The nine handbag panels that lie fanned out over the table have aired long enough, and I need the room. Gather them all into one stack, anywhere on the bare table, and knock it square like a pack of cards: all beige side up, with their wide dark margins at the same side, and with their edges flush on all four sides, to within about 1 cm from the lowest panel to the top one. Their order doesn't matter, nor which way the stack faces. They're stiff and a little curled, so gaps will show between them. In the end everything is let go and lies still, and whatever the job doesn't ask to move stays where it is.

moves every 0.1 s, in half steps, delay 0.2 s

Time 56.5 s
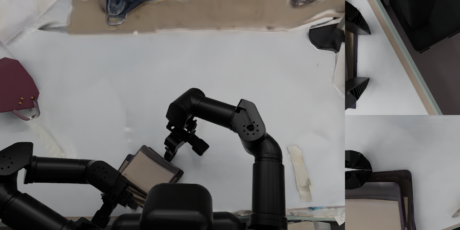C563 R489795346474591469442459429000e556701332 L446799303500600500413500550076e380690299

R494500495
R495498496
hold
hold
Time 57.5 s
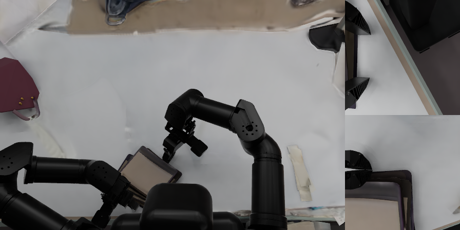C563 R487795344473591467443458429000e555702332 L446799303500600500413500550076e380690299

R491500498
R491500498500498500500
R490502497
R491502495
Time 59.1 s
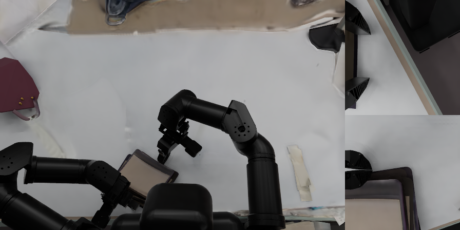C563 R482795343475591467445458428000e549702332 L446799303500600500413500550076e380690299

R483502489
R487502490
R486502489
R483502489
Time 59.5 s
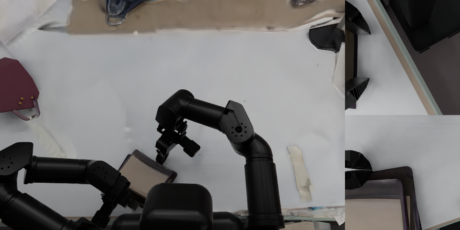C563 R481795343475591466445458428000e548702332 L446799303500600500413500550076e380690299

R483502489
R481502488
R480500487
R477500484499498504500
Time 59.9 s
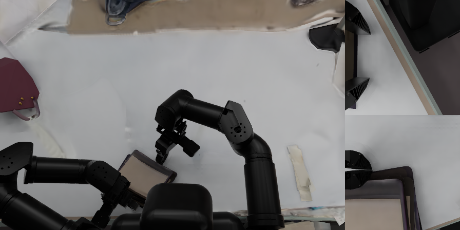C563 R481795343476591466445458428000e547702332 L446799303500600500413500550077e380690299

R475500483
R474500482496496505500
R472500481496496505500
R474500482496498505500
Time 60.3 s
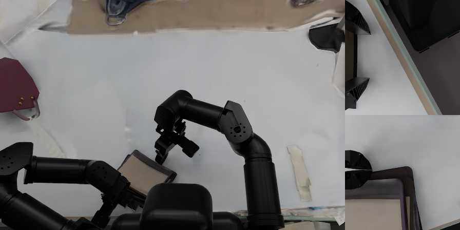C563 R480795343476591467445459427000e547702332 L446799303500600500413500550077e380690299

R476500482495500506500
R476500482495500506500
R478500483496498505500 L502500504
R478498483496498505500 L502500504
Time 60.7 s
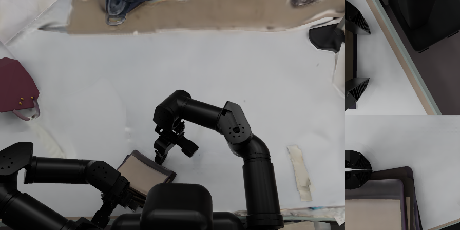C563 R480796343476591467446459427000e546703332 L446799303500600499413500550077e380690299

R478498483496498505500 L502500504
R478500483496500505500 L502500504
R478500483496500505500 L502500504
R481500482496498505500 L502500504
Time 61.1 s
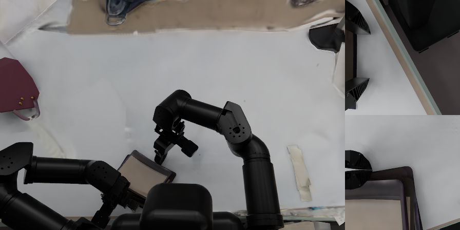C563 R479795343477591467446459427000e546703332 L446799303500600499413500550077e380690299

R481500482496498505500 L502500504
R480500484496498505500 L502500504
R480500484496498505500 L502500504
R481500482496500505500 L502500504
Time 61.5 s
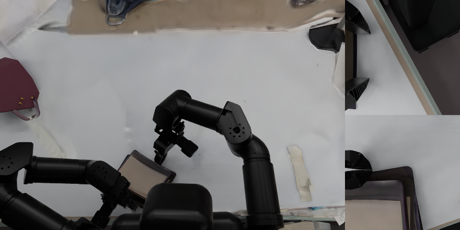C563 R479795343477591467446459427000e546703332 L446799303500600499413500550077e380690299

R481500482496500505500 L502500504
R481500482495500506500 L502500504
R481500482495498506500 L502500504
R481500482496498505500 L502500504
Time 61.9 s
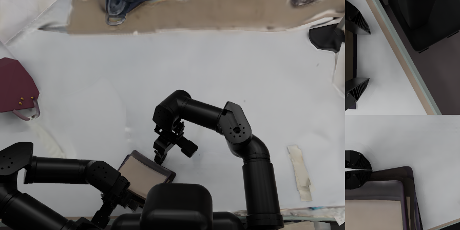C563 R479795343477591467446459427000e546704332 L446799303500600499413500550077e380690299

R481502482 L502500504
R481502482 L502500504
R487500487496498505500 L502500504
R491500493496498505500 L502500504
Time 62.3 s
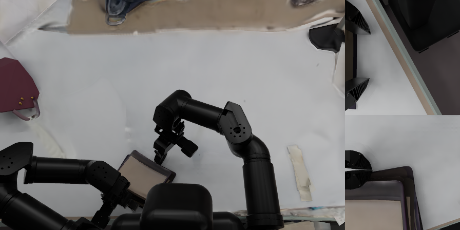C563 R479795343476591467446459427000e546704332 L446799303500600499413500550077e380690299

R495500496 L502500504
R502500501 L502500504
R506500505 L502500504
R513500510500502500500 L502500504
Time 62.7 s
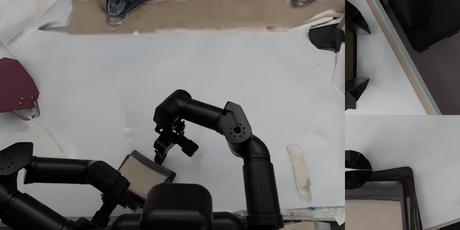C563 R479795343475590465447457427000e546704332 L446799303500600499413500550077e380690299

R522496514506498495500 L494498501500500500517
R531490519512494491500 L487496500500500500517
R528488519511494493500 L484496498502500501514
R522484517512488494500 L484502500502500501506
